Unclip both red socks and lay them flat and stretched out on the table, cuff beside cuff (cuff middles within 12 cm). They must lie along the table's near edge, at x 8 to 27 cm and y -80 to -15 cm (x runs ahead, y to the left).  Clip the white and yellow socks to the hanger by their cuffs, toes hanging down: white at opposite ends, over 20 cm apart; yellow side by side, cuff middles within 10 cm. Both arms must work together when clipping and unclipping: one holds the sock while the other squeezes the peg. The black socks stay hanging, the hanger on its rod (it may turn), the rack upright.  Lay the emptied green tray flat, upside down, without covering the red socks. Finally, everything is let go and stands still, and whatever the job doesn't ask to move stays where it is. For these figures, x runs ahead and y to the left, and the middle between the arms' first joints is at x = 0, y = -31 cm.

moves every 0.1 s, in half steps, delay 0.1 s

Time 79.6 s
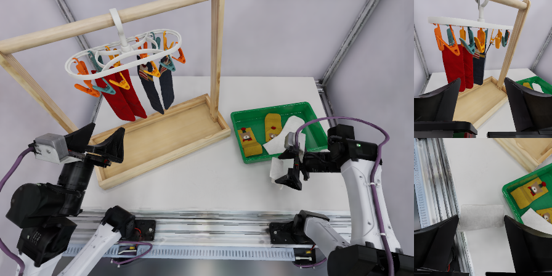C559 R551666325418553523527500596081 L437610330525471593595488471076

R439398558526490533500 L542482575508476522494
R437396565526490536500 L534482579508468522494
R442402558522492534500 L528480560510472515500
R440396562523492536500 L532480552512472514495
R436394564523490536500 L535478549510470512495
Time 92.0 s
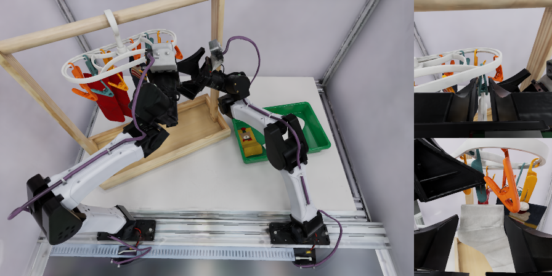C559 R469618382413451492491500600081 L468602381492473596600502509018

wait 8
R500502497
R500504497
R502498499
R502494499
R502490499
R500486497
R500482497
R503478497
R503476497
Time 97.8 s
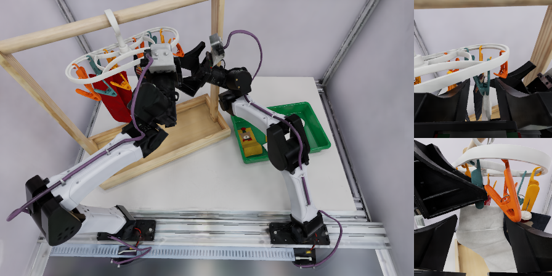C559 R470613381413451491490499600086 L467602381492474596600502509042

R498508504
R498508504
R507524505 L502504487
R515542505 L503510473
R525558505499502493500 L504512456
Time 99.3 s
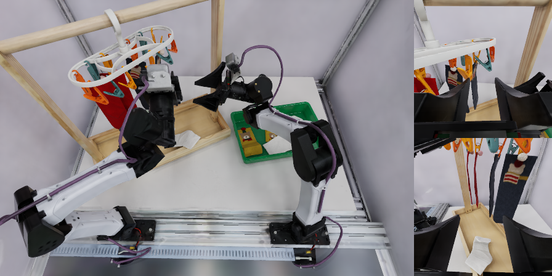C559 R488637380403479508507504600070 L467604368492472596600500508042

R557566490501514465489 L503506500
R560568490500516463489 L503506500
R547560491498512470490 L504506502
R550562494492516470489 L504504502
R554566501488520468489 L504504502
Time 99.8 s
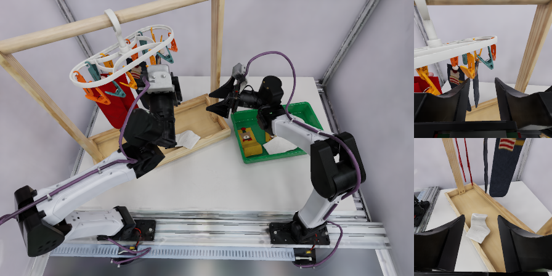C559 R498645379402495517517503599055 L467604368491473596600501509042

R565582507480526465489 L504504502
R573584511473530463491
R570584513470530465489
R566584512465530466491
R563582512464530468489
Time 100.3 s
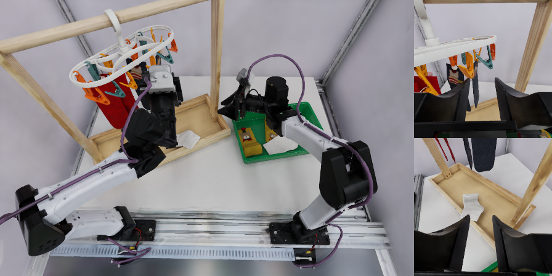C559 R510659382408519535538513592035 L468604368491473596600502509042

R563574512465528469493
R561564513467528471489
R561554516469528471493
R558550521471528472489
R558552524471528472493
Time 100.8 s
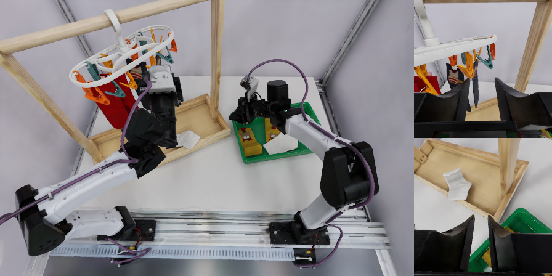C559 R520672384421542544556523579021 L468605368491473596600502509042

R558562524468528472489
R559572523465528472493
R561572521464530473493
R560568520464530473500
R547564517468526478495
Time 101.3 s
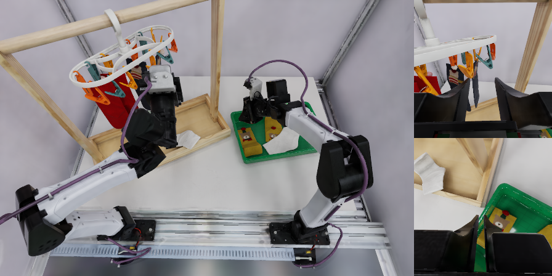C559 R532684388441565548576524560005 L468605368491473596600502509042

R534564515471522482495
R514564509480514489500
R498558507486510493500
R487546509493504498500
R485528507
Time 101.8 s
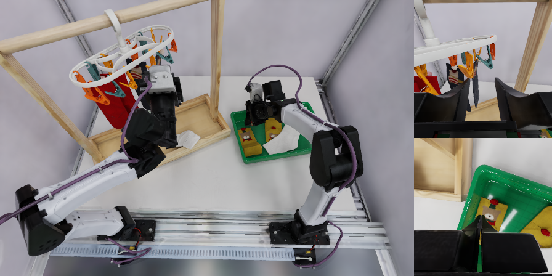C559 R537695390454576546585523548000 L468605368491473596600502509042

R480528507498498504504
R477530504
R476534503498496504500
R476538500498496504500
R476536497498496504500
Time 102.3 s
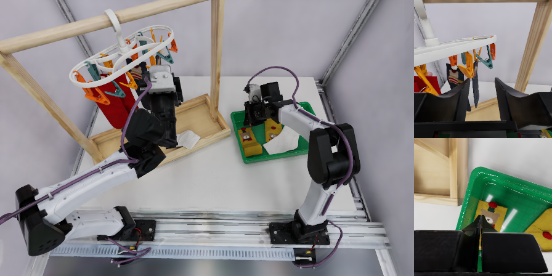C559 R536698391454576547585523547000 L468605368491473596600502509042

R476534500498496504500
R477532501498496504500
R480526501498496504500
R483522499498496504500
R485518497498494504500
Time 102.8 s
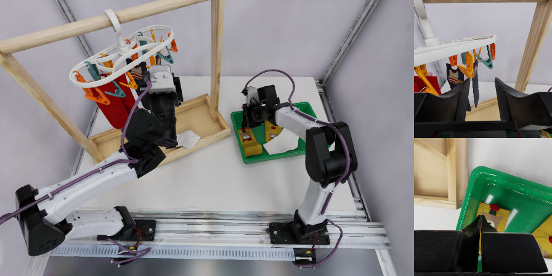C559 R535700391454576547585523547000 L468605368491473596600502509042

R485516497498494504500
R485516497497494503500
R485518497497494503500
R486516496497494503500
R487508498
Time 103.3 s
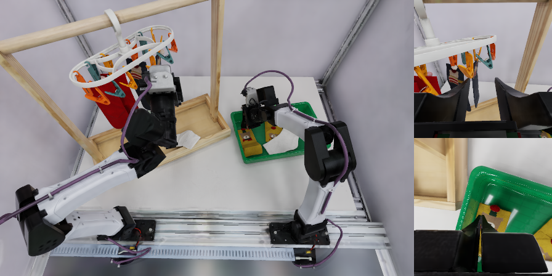C559 R534702391454576546585523547000 L468605368491473596600502509042

R490498498
R494494500
R496496498
R497496500
hold
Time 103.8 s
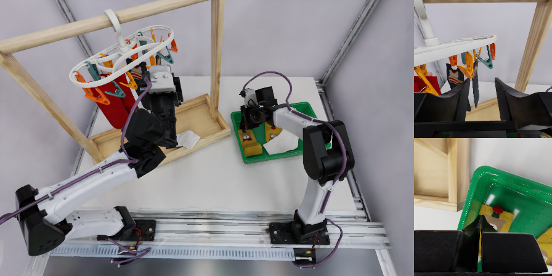C559 R533703391452576545584525548000 L468605368491473596600502509042

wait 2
R509512498
R516524494
R516526494
R519530494
R517524501
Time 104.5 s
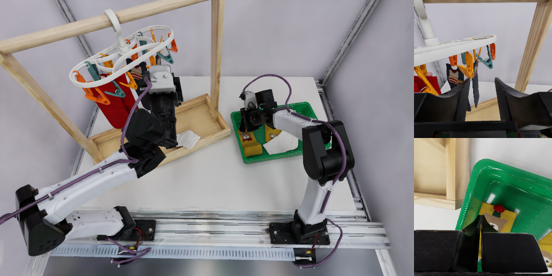C559 R533706389452576544583525549000 L468605368491473596600502509042

R520524504
R521526503
R518528503
R515524503
R513524502
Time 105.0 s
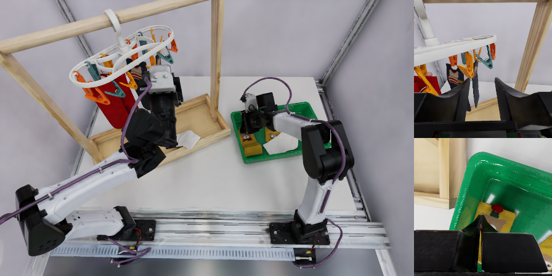C559 R534709389451575544583525550000 L468605368491473596600502509042

R513524502
R513522502
R513518502
R513514502
R513510502
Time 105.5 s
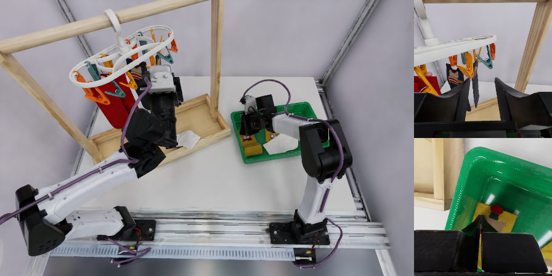C559 R534711389451575544583525550000 L468605368491473596600502509042

R513510502
R514510501
R513510499
R510508499
R504504499
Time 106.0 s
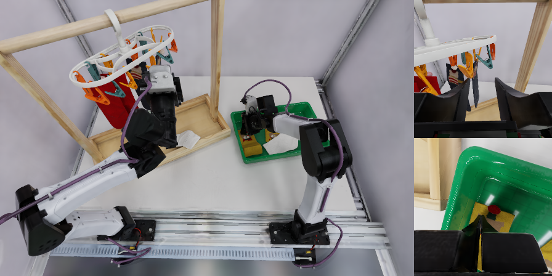C559 R535712389451575545583525549000 L468605368491473596600502509042

R503504497
R503504497
R503504497
R503504497
R503504497
R503504497
R503504497
R503504497
R503504497
R503504497
R503504497
R503504497
R500504497
R502502499
R502502499
R502502499
R502502499
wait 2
R510504499
R516504500
R527504500
R534504502
R538504501
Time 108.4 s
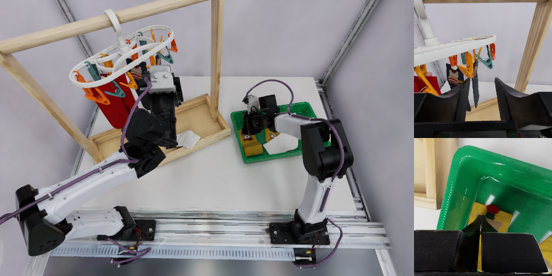C559 R537712390451574545583525549000 L468605368491473596600502509042

R538504501
R537504500
R538504498
R527488498
R517474496
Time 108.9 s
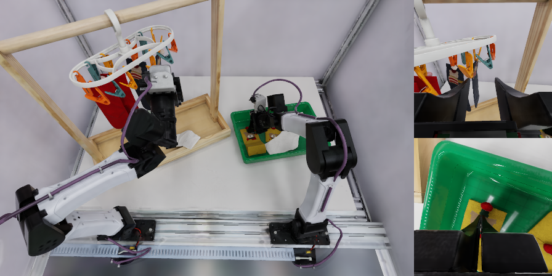C559 R544712391450574546583526549000 L468605368491473596600502509042

R510460494498494494500
R508448493499492493500
R509436492502482487500
R510424494508472485500
R512412495514464483500
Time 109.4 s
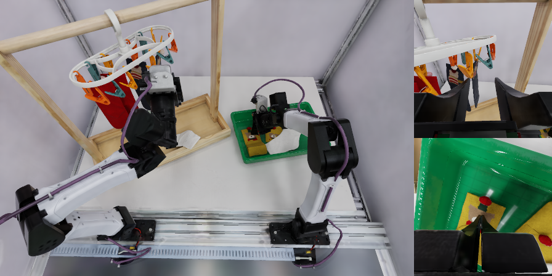C559 R547712387453580537582524552000 L468605368491473596600502509042

R511400501518460481500
R510394502521456482500
R508392503521454482500
R504408505519466489500
R500422506519478494500
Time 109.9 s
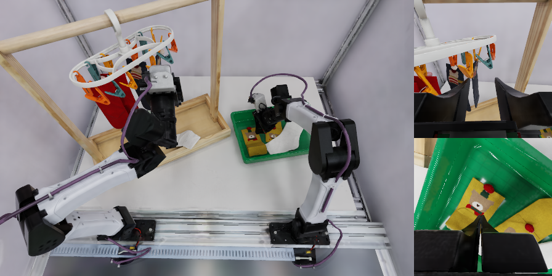C559 R550705385455585528571515568000 L468605368491473596600502509042

R495436507516488500500
R492436515517494501500
R490436519518496503500
R490434522520496504500
R488438523520498504500
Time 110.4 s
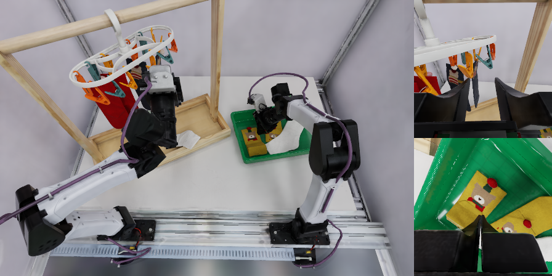C559 R551703383456586525567513573000 L468605368491473596600502509042

R490452519515498505500
R491478511508498503500
R494502502
R494512500
R496510501
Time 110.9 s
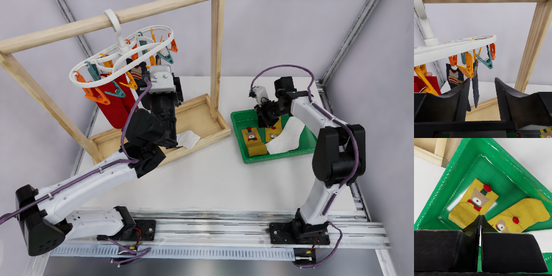C559 R551695386455583532567508574000 L468605368491473596600502509042

R497510500
R497510500
R497510500
R497510500
R499512498
R500512497
R500512497
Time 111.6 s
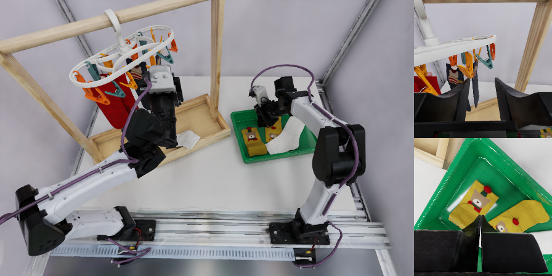C559 R550695387454582533566508574000 L468605368492473596600502509042

R502512496
R502508496
R502504496
R499502496
R499502496
R502502496
R509498489499486498515 L506504513500492500500
R518492481502472499515 L514510525500484500500
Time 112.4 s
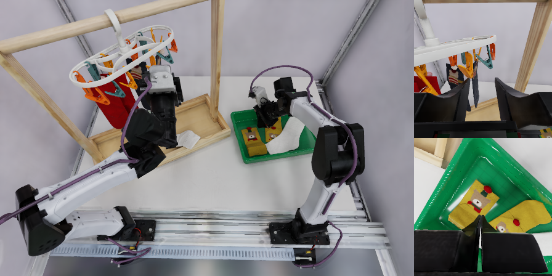C559 R550696387454583532566508575001 L468605368491473596600501509042

R522486473502458499528 L519514537500476500500
R528480471502454499516 L516510539500470500500
R528474471503450500526 L505490533503466495500
R525470471506446500516 L497474527508466488500
R525474468503444500526 L488466513508472488500
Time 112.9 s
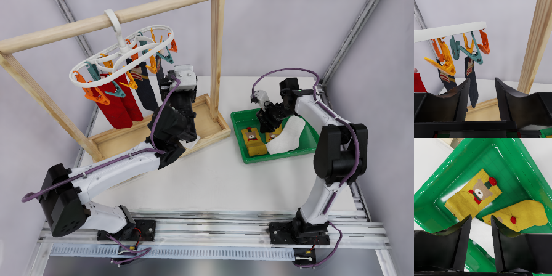C559 R554695383449583522548506588038 L474612376482475595598508520042

R524480463503444500516 L483470502506482489500
R524486461501444502518 L479472494505488490500
R524490455500444503508 L481470493505492490500
R526492454500444503512 L483474493503492492500
R527492455500446503508 L486476496502494493500
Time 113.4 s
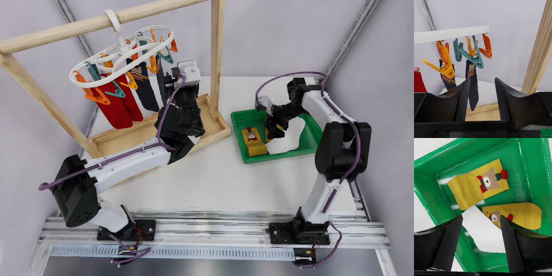C559 R560694378445583506515502599068 L474611377474473593596505528042

R524494455500448503512 L489480496500494494500
R521494458498454504507 L493488498
R518494460498460504505 L497496500
R512490468497472503500
R510488472497476503507
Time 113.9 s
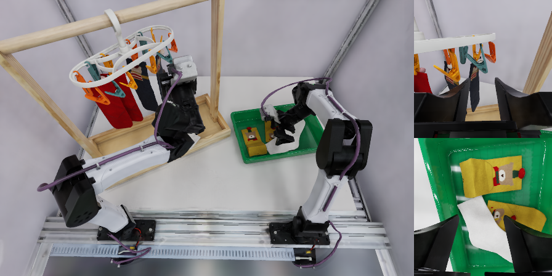C559 R564696372444583494489500599079 L472608377471473592595501531042

R512490474496478501507
R515492474496478501505 L503504500
R518494471494480500500 L503504500
R519494470493480498500 L503502500
R515492474493484498500 L501502502
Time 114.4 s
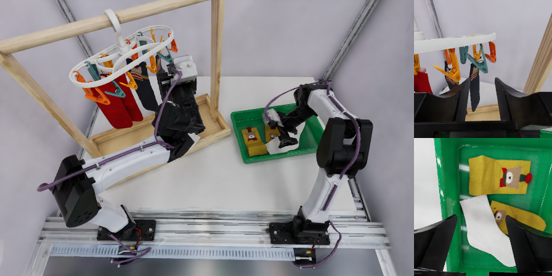C559 R565697370444582489477498597086 L472608377471473592595501531042

R514492477492490497500
R513490481492494497500
R511488482492498497500
R511488482490498495500
R511488482490500495500
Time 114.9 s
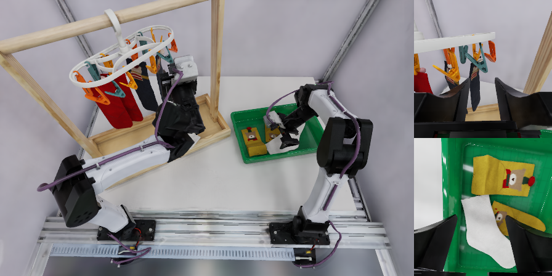C559 R566697369444582486472497596086 L472608377471473592595502531042

R510490484490500495500
R505494485492500497500
R504498489493500498500
R500500494
hold
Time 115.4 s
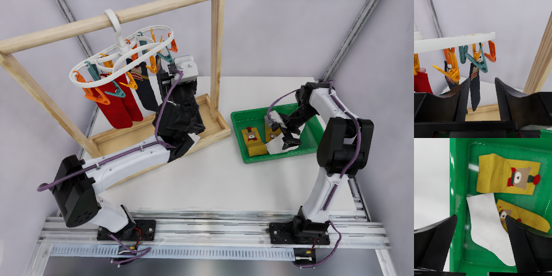C559 R567696367446582483472502596086 L472608377471473592595502531042

hold
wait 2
R493512504507492496500
R487524506512482490500
R484536506515478487500
R481546503517476486500
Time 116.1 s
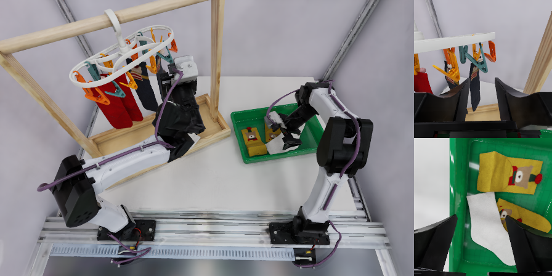C559 R567697367448584483470501595086 L472608377471473592595502531042

R486548502515482490500
R491544505515488493500
R497528508513492497500
R497524508511494498500
R495524507510494499500
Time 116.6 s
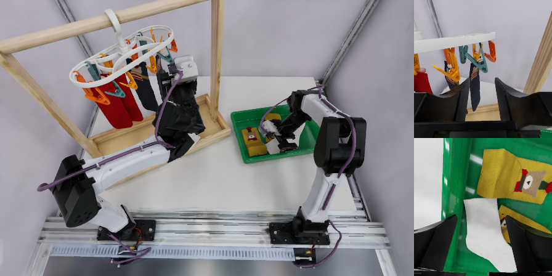C559 R566705367454587482462500593086 L472608377471473592595502531042

R496528501507496499500
R496528498506496500500
R496528498504496499500
R495526497
R495526497
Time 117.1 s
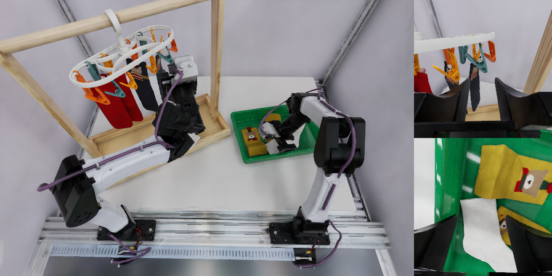C559 R566708368454587484462497592086 L473608377471473592595502531042

R493530495
R495526494
R495524494
R493518492
R495518491
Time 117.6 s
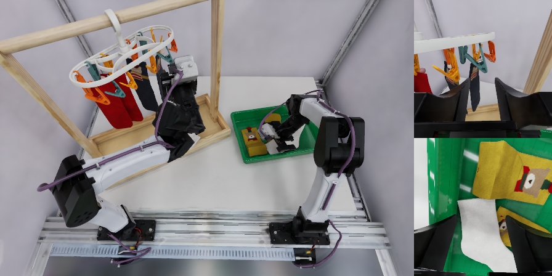C559 R566709368455588485462496592086 L473608377471473592595503530042

R495516491
R494516490
R494514490
R494510490
R496504493
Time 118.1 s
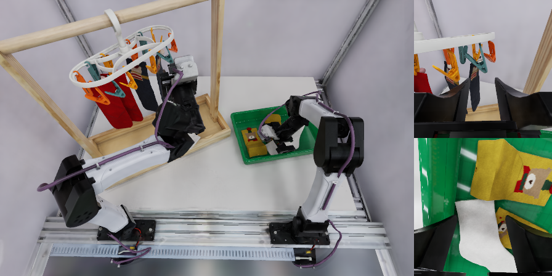C559 R566711368455588485461496592086 L473608377471473592595502530042

R499502496
R499500496
R500500494
R500500494
R499500496
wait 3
R502504496
R502508496
R502508496
R502506499
R501504502
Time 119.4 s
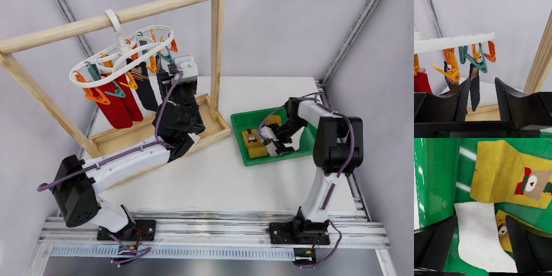C559 R565712367455588484460497592086 L473608377471473592595502530042

R501504502
R501504502
R501504502
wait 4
R501502502501500502495
R501502502501500502495
R501502502501500502490
R500502506501500502490
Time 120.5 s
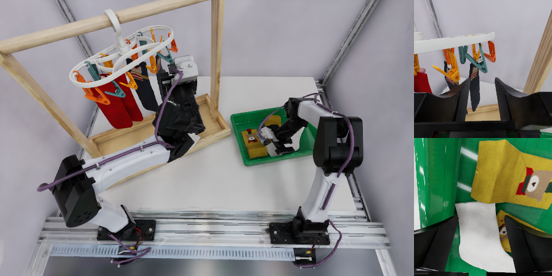C559 R565712366455588483460498592081 L473608377471473592595502530042

R498502507504500502490
R499500511505500503490
R498500513505500503490
R497500515508502503490
R496500517508500503490
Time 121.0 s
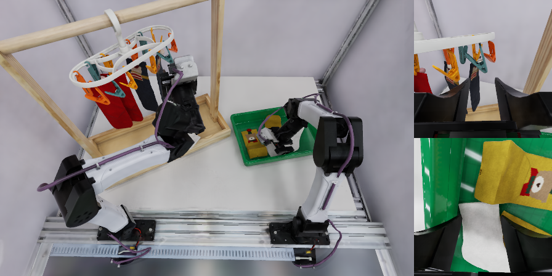C559 R566712365456588481460499592067 L473608377471473592595502530042

R499502514505500503490
R499502511504500502490
R501502510504500502490
R501502510504500502491
R502504509503500500494
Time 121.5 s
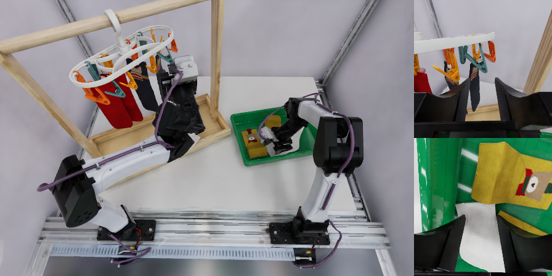C559 R565712366455587483460497592055 L473608377471473592595502530042

R502504506
R502504506
R502504506
R502504506502500499507
R502504506
R502504506
R504504505
R502504506
R504504505
R504504505
R504504505
R504490505
R507476505500502500500
R526474499487510498490
R544470493478516496490
R560470493469522495463
